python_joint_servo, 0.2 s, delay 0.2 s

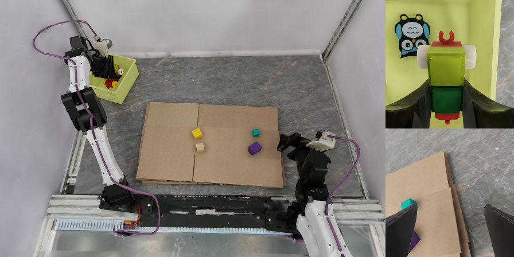R joints 2 34 7 13 3 23, 275 -288 117, 97 -1 -24, -10 -92 -38, 85. L joints 26 139 130 -53 29 29, 526 484 94, 57 -26 -78, -23 -96 15, 32. Camera -166 -6 977, 46 10 -88, 13 -99 -4
right.servo_j([0.037, 0.599, 0.119, 0.235, 0.045, 0.407])
right.gripper.move(0.085)
left.servo_j([0.445, 2.428, 2.270, -0.932, 0.501, 0.510])
left.gripper.move(0.032)

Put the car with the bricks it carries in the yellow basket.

left.servo_j([0.435, 2.458, 2.188, -0.856, 0.509, 0.512])
left.gripper.move(0.000)
